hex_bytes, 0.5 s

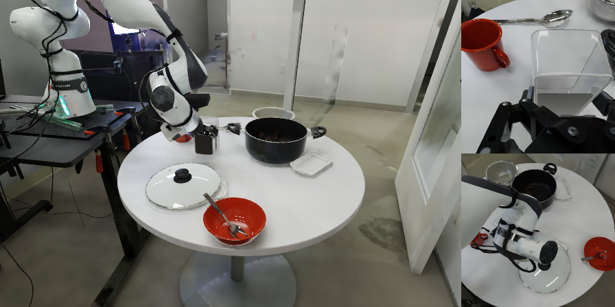R -102 459 973, 24 67 70, 96 -5 -28, 79. Camera 549, 0 48 88, 100 0 0

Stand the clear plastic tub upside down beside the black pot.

861885793A4856F5308AB
